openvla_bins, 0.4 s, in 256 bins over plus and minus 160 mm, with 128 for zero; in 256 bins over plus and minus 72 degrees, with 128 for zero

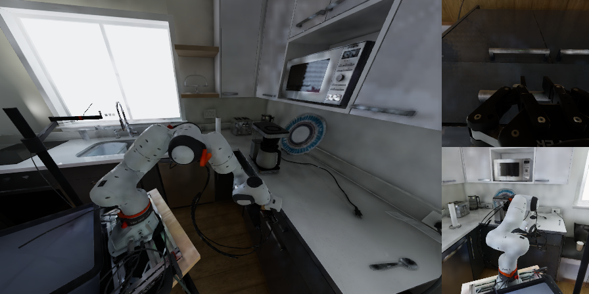R 301 424 737, 42 77 48, -19 -44 88, 34. Camera 619, 0 -89 -45

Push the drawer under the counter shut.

129 128 128 128 128 128 101
